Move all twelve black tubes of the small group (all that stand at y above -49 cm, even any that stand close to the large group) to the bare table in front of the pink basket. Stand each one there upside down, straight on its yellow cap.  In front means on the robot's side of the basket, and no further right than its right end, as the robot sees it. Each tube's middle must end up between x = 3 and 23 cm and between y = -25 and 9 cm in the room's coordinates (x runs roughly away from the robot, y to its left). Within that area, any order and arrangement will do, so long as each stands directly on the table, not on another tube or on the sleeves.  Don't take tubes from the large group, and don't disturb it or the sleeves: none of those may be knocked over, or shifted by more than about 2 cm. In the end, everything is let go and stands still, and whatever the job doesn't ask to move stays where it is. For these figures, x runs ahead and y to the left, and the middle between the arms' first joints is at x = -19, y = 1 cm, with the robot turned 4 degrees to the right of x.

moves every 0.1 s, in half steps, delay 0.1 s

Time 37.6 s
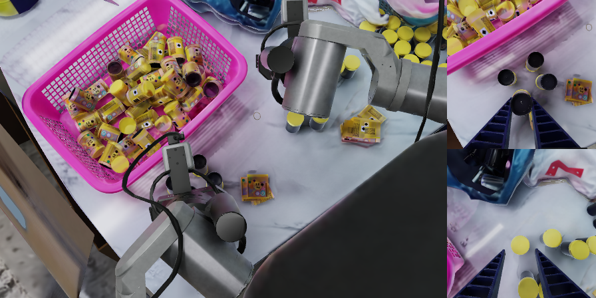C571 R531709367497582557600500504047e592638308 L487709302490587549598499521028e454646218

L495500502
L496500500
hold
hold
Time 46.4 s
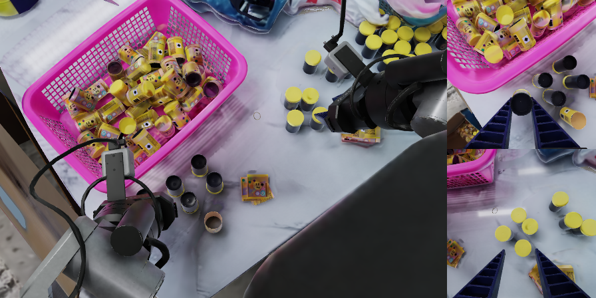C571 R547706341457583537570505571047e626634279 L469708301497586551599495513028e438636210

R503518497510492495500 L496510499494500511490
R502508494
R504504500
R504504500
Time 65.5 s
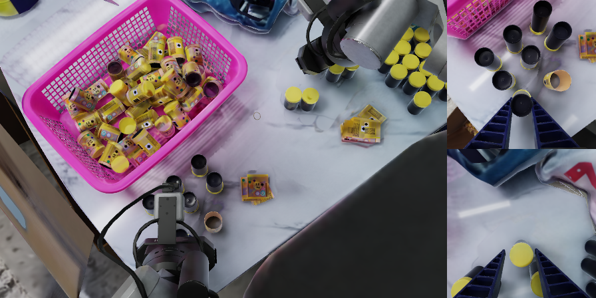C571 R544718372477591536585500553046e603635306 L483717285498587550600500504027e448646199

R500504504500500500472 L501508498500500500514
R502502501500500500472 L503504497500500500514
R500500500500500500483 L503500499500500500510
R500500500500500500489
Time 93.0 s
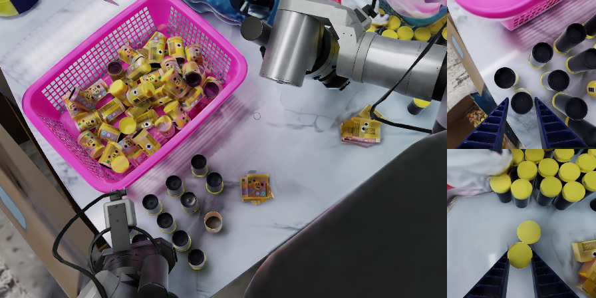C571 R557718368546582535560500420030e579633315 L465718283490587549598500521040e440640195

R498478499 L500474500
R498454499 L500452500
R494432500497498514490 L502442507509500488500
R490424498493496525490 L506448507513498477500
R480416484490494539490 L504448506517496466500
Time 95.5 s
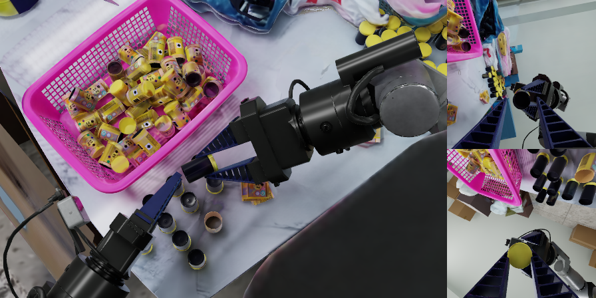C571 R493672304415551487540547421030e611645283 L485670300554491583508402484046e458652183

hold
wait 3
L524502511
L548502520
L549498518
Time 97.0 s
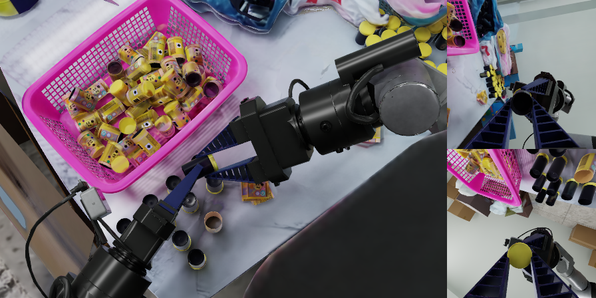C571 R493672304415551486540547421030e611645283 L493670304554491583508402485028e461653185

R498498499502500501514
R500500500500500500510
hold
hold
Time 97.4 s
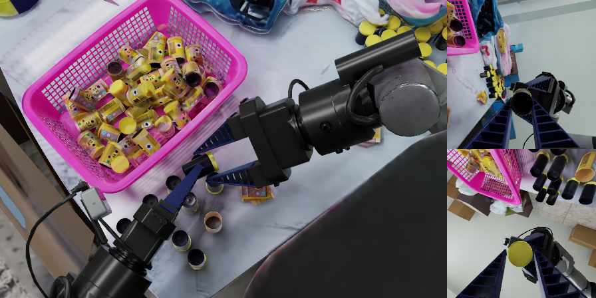C571 R493671303415551486540547422042e612644283 L493670304554491584508402485028e460653185

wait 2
R520502510 L491500495
R540500519 L482500491
R560508538510498491500 L471508480496500511490
R568510545517494483500 L468516473490502522490
R575514556526490476500 L470520465485504533490
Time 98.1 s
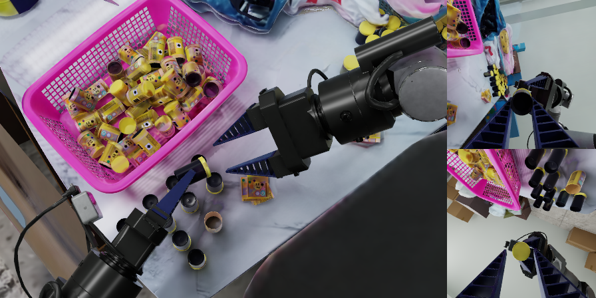C571 R504672310418556487545549425042e617639286 L488672300555499583515402488028e456650181

R580520565533486470500 L474524462484504541490
R578522570536484467500 L476524461486506544490e441446465
R576524571536484467500 L479526460484506543490
R573526573536486467500 L480528462484506543490
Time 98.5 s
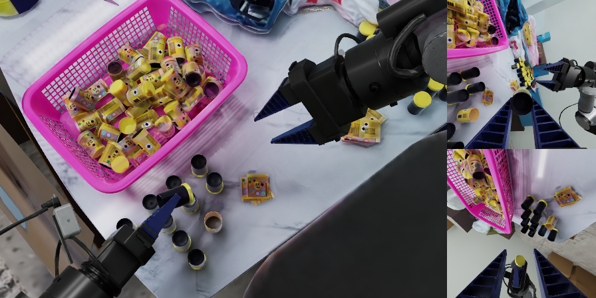C571 R520677323435576496564552444042e622629294 L482679292554527580545411500028e443638175

R575530573535486464500 L482530463483506545490
R571532572534484466500 L485532466483506545490
R570534569534484466500 L489532468484508541490
R541520539519490479500 L497518480491506524490e486480503
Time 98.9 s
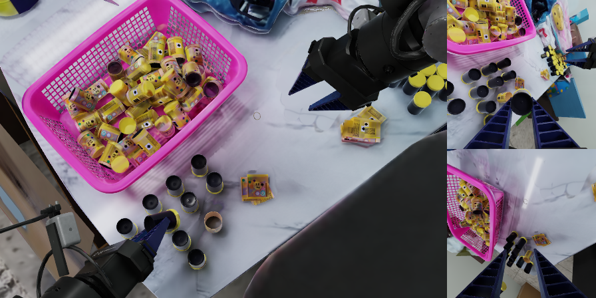C571 R536684339456589512582545465042e623622300 L478686285543553573571430508028e431625175

R539520538520490482505 L493522480490504526490e507510492
R559532559530486471505 L485536473486502537490
R569542567532486465500 L487542473484504543490
R566544568532484465500 L490544477483504540490
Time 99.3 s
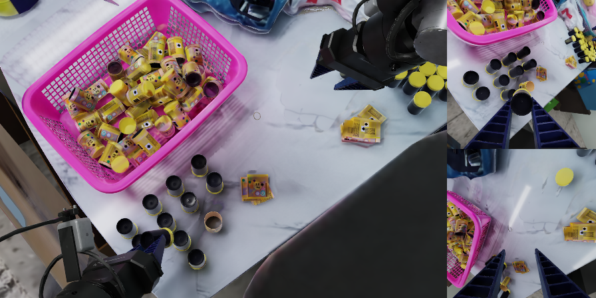C571 R547690350472592526592534480047e623619302 L475694280529569566587452512028e432626176

R565548565534484466500 L490544481483504540490
R561550564534484466500e492522493 L492548482482504542490
R553558552529484468500e487536489 L498546489483504540490
R545562545528486472500 L501544492484504537490
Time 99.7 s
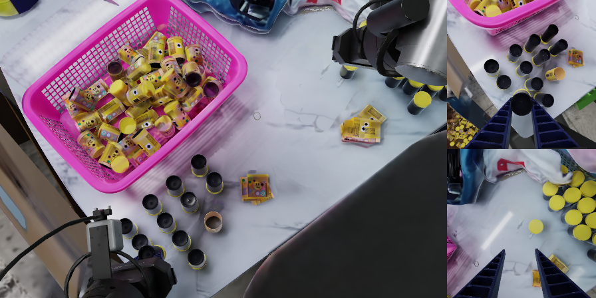C571 R560700364490588547599513497047e621622302 L472704276506583555598483514028e437635182

R527552525521490478500 L500534496487504527490
R512542509515492482500 L500526496490502522490
R501520503507496492500 L496512499496500511490e517518513
R501508498 L500504500
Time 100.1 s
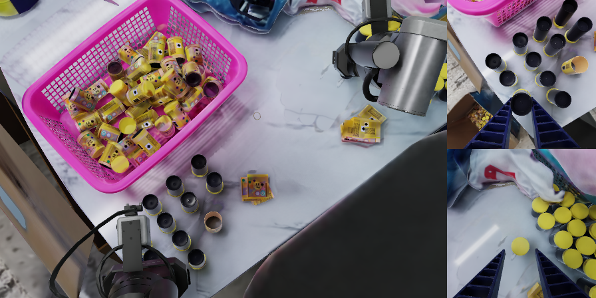C571 R563709368498582557600500504047e619628300 L473709276494587550599500512028e442641188

L494502498
hold
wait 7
R499520504 L500518500
R498538510 L500536500
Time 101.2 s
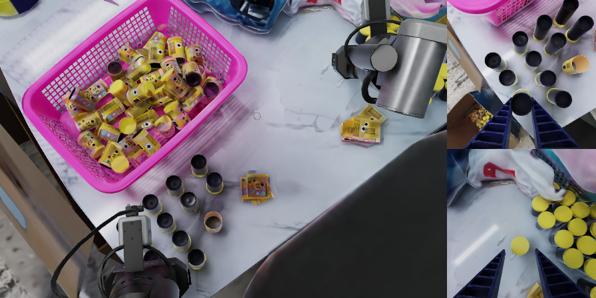C571 R563709369497582558600501504047e618629300 L472710276494586550599500513028e443642188

R501546509 L503542497
R500540511 L503536497
R500528504 L503524499
R501516503 L503514497
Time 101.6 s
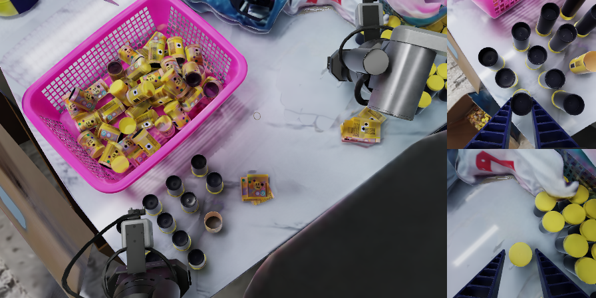C571 R563717371497582557600501503047e615632300 L472717276494587550599500513028e444643187

R500506500501498498472 L503506499500502500514
R498502499501498498472 L504502500500502500514
R499502497500500500483 L503502499498500499510
R499502497500500500489
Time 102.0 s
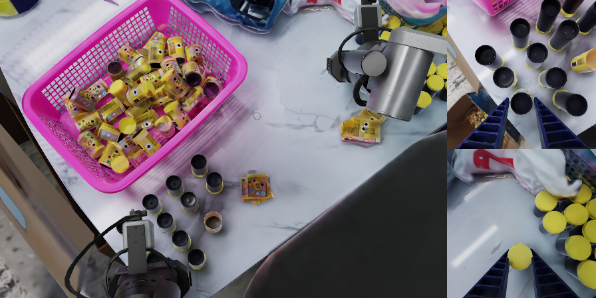C571 R563718371498582557600500504031e615632300 L472718275494587549599500513040e445644187

R501502498500500500489
R501502498500500500489
hold
R501478498 L500476500
R501456498 L500452500
R497432503493502508490 L501442509508500490500
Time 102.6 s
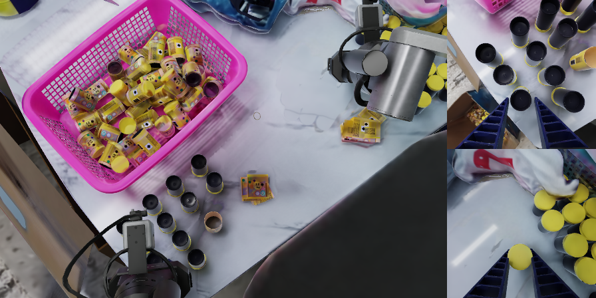C571 R564714371498582557600500504031e616629301 L472713275494587548599500512040e443642186

R496422500484506515490 L503450508512498481500
R483414489478510524490 L499452508514496469500
R465416469471514532490e523460507 L503446514516496459500
R445424447468514535490e515480501 L495444518518494458500e477458453
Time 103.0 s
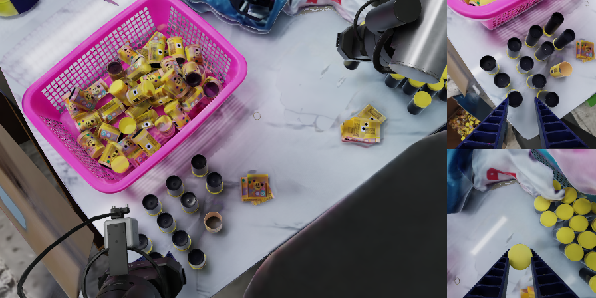C571 R560699366487590541598517494031e621621304 L474703277513581557596476513040e438635181

R431432435470514534490 L499446521520494458500e483464459
R423444421468514533490 L497454520518492458500
R417450419468514535490 L497454525516494457500
R418456417468514535490 L496456526516494459506
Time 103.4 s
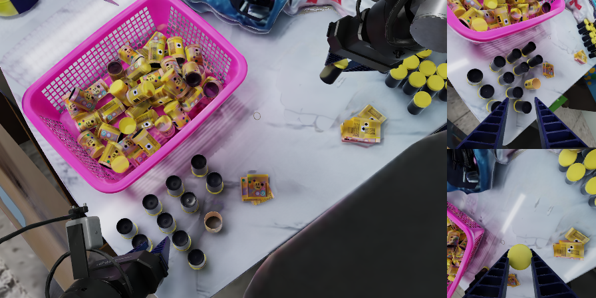C571 R544687350467592521590537476031e622621303 L476692282536564568582444510040e433627175

R416460417466514534490 L498460527516494463506
R452478452480508518490 L496478516510496478500
R449480453482508519490 L497478518510496474500
R424470429472512530490 L506462528515496461500
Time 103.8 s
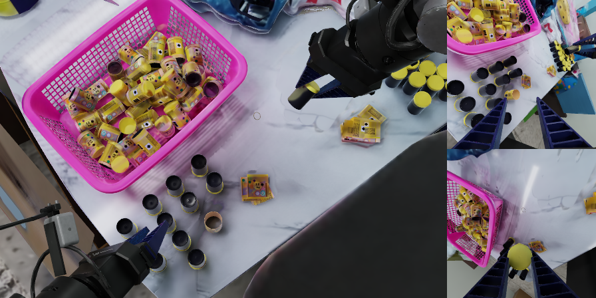C571 R531681337452587508579547460030e620626300 L477684286547548574567426505046e433627175

R411468413468514535490 L504458534517492455500
R412470415468516535490 L504462534517492455500
R409474412466514534490 L509466533517492455500
R409476414466512534490 L510466536517492455500
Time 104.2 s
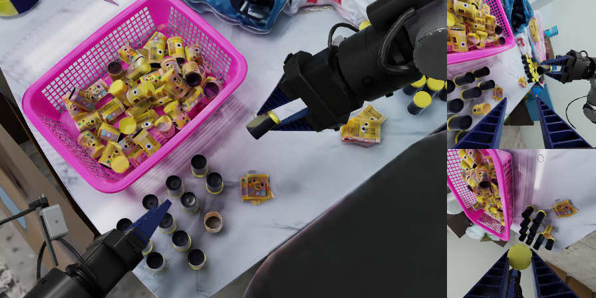C571 R512675319432573494560552440030e616636292 L480675293556520580539408496046e443639176

R412480422468512533490e462562443 L515474534516494459500
R416484428469512531490e460558438 L518480531514494463500
R437490451476510523490 L516492519509496469500
R458496469481508516490 L512498513507496477500
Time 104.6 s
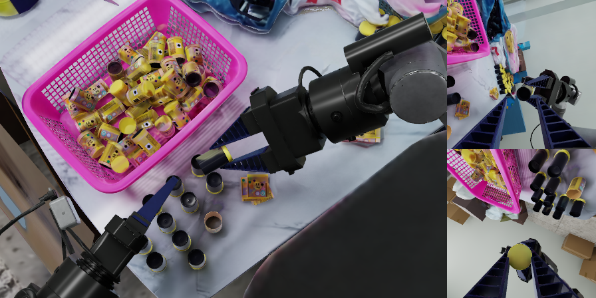C571 R496672305417554487543549424030e610646283 L485670299556496583513402486046e454649181

R479500488491504507490 L504502506504498489500
R494500493
L494500500
L497498501
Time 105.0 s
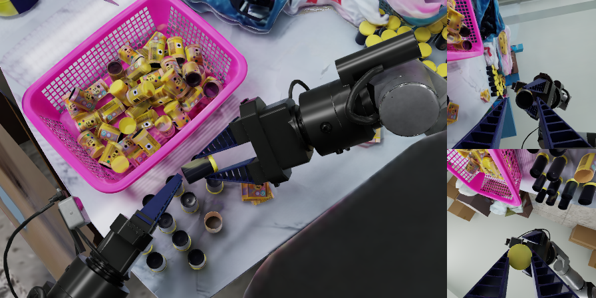C571 R493672303415551487540547422030e608648280 L485671300555491583508402485046e458652184

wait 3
L524498511
L549496518
L548494514
L529498509
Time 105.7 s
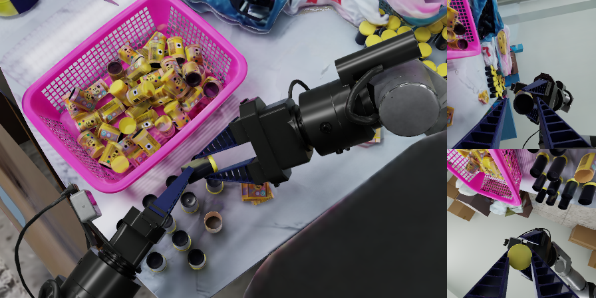C571 R493672303415551487541547422030e608648280 L491670303555491583508402484046e460653185

L511500504498500499473
L506500500500500500473
L503500499500500500484
L503502499500500500491
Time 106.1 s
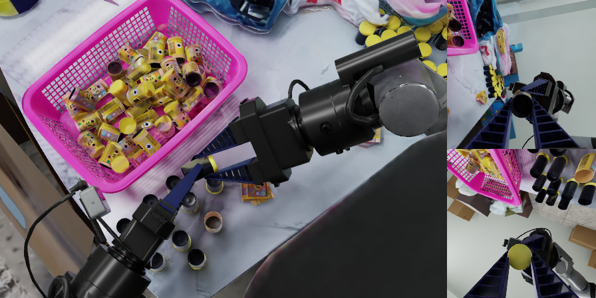C571 R493672303415551487541547422030e608648280 L493669304555491583508402484028e461653185

L503502499500500500491
L503502499500500500491
R500500500499500502514
R500500500499500502513
R499502502500502500509
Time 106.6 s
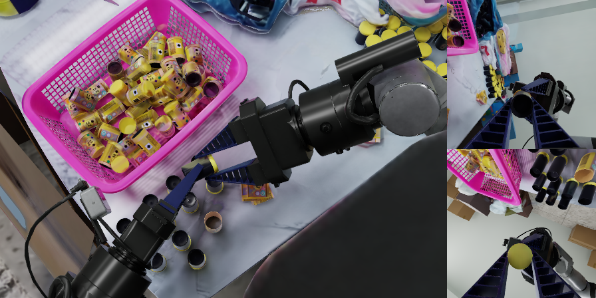C571 R493671303415550486541547422041e608648280 L493670304554491583508402484028e461653185

hold
hold
hold
R520500510 L491500495
R540500519 L483500489
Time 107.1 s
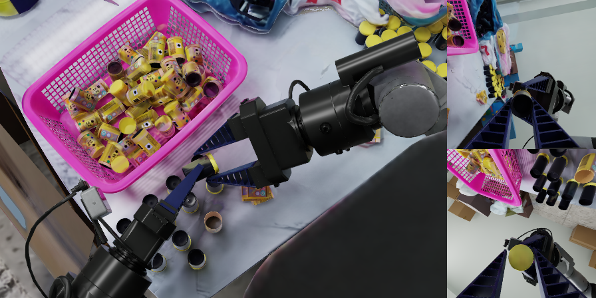C571 R494671303414550486540548422042e610647280 L493670303555491583508402484028e460653184

R560504538507496492500 L471508476495500513490
R568506545516492485500 L470516465491502524490
R577506557527488478500 L475520454488506538490
R582506561535482475500 L482526446485508546490
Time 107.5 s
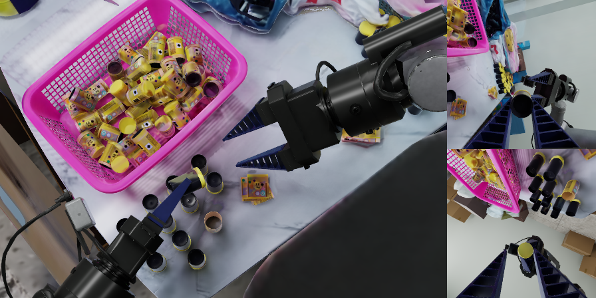C571 R508672312421559487550551430042e616640284 L487674296557506582525404491028e453647178

R581502567538480474500 L486528446483508549490
R581502569536482473500 L492530448483508549490
R573504566533484474500 L493530450483508549490
R568504562533484476500 L493532450483510549490
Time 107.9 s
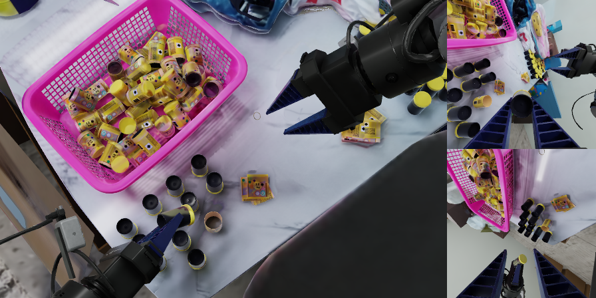C571 R524673325435576495569556453042e622631293 L483682285552538577558418502028e439633171

R552502548527488480500 L498530454486510544490
R525500524512496490500 L502516473491506529490e485478499
R518502515509494493500 L500522472490506532490e514512486
R512502513508496495500 L494538466486506544490
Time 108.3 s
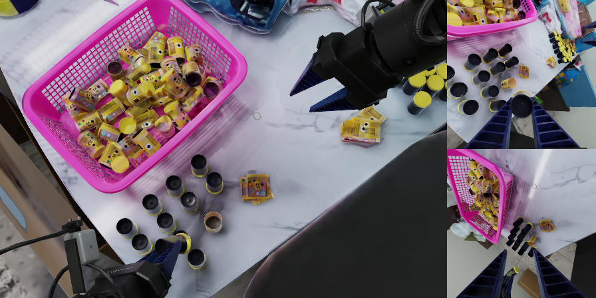C571 R531674331442582500577554465042e624626296 L482689277541560569579439506028e433625171

R505500508 L495544464484508547490
L497546469484508547490
L497550473484508547490
R500498504 L503550480484506543490
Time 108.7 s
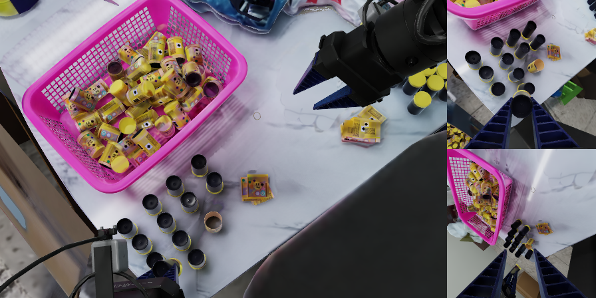C571 R532674331443582501577554466042e624625296 L479700270518579558596474506028e439633172

R500498504 L505550487484506541490
L506536496488506532490
L503526497491504524490
L499512502497502514490
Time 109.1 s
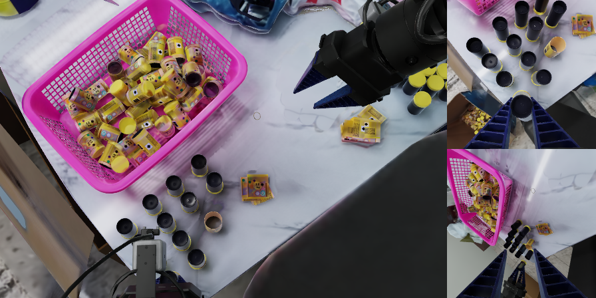C571 R532674332443582502577554466042e624625296 L479709268498586550600499505028e445642178

L504504501
hold
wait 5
L498516499
L498532499
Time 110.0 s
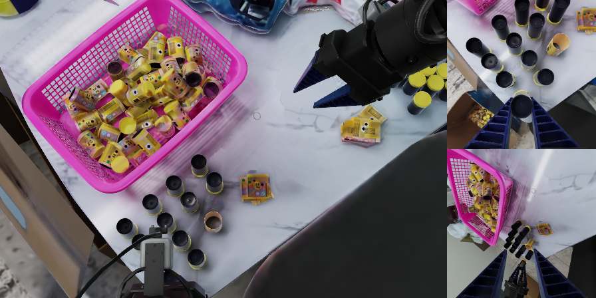C571 R532673332443582502577554466042e624625296 L479710268498586551600500504028e447644180

L502538494
L503536497
L501524496
L501514496
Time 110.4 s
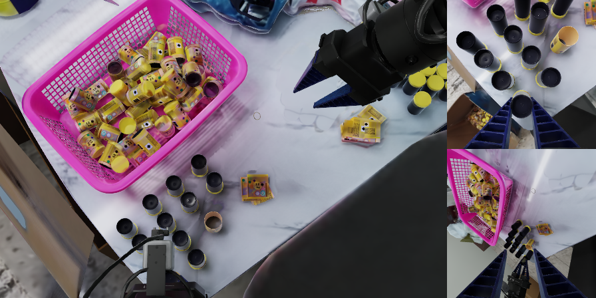C571 R532673332443582502577554466042e624625296 L479716268498586550600501504028e448645179

L503506499499500497514
L503504497499500497514
L498500499500500500510
hold
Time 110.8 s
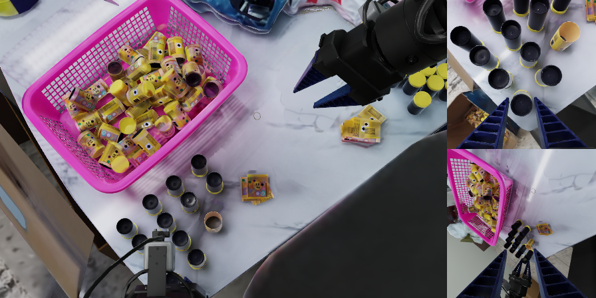C571 R532673332443582502577554466042e624625296 L480717268499587550600500504040e448645179

hold
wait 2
L500476500
L500452500
L489434500
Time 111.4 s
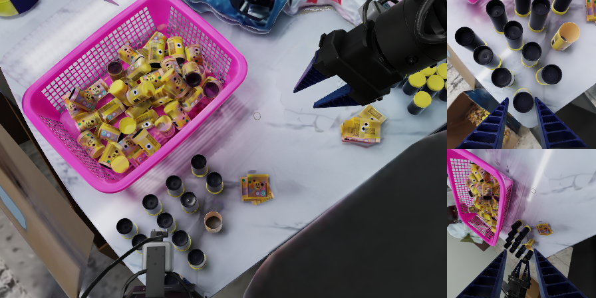C571 R532673332443582502577554466042e624625296 L479713267498587549600500504040e446643179

L477428498
L446438490
L424452482e456440458
L433474479e473452458
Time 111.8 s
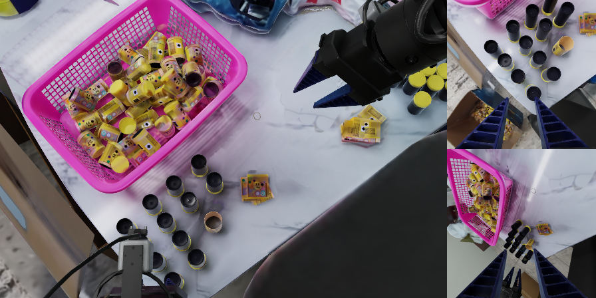C571 R532673332443582502577554466042e624625296 L469701265499587550600500503040e440637176

L462490481
L487498489
L498500495
hold
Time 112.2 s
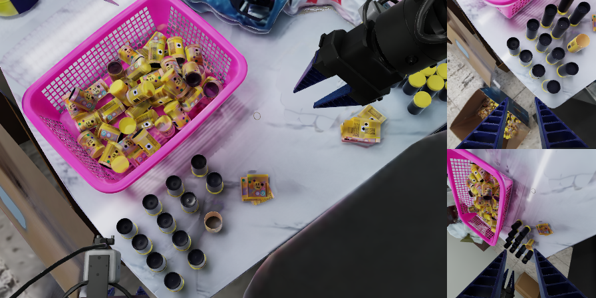C571 R532673332443582502577554466042e624625296 L464700263498587550600500504040e437631171

hold
hold
hold
hold
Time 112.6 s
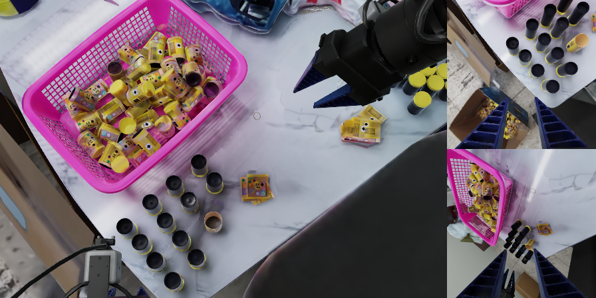C571 R532673332443582502577554466042e624625296 L464700262498587550600500504040e437631171

hold
hold
hold
hold
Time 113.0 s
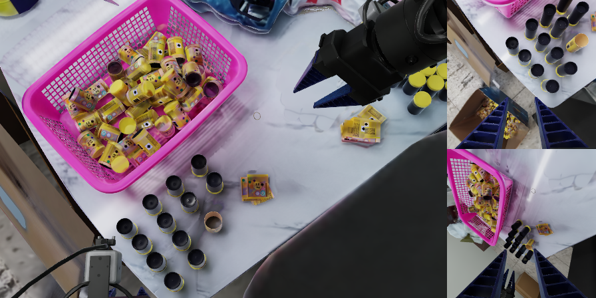C571 R532673332443582502577554466042e624625296 L464700262498587550600500504040e437631171

hold
hold
hold
hold
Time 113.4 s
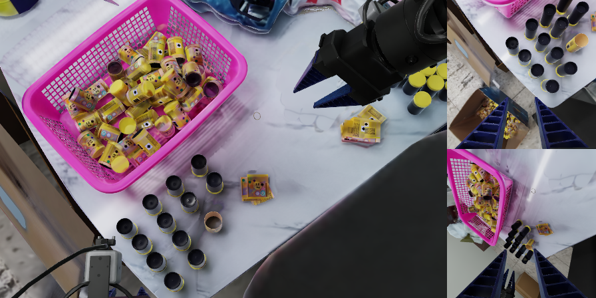C571 R532673332443582502577554466042e624625296 L464700262498587550600500504040e437631171

done
